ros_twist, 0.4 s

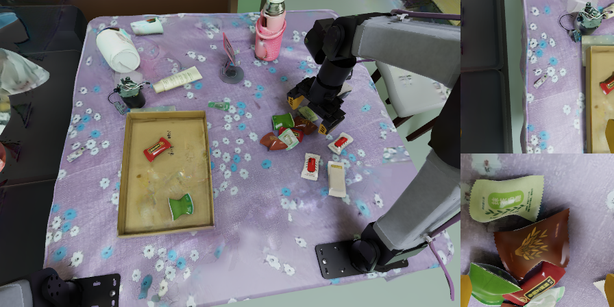R 345 -267 55, -5 -1 -100, -86 -51 5, 85. L 275 347 319, 49 -1 -87, -2 -100 0, 93. Camera 29 12 559, 41 -10 -90, -13 -99 5

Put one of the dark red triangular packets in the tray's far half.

right_twist: {linear: {x: -0.001, y: -0.001, z: -0.003}, angular: {x: 0.01, y: 0.00, z: 0.00}}
right_gripper: {position: 0.086}
left_twist: {linear: {x: 0.000, y: 0.000, z: 0.000}, angular: {x: 0.00, y: 0.00, z: 0.00}}
left_gripper: {position: 0.093}
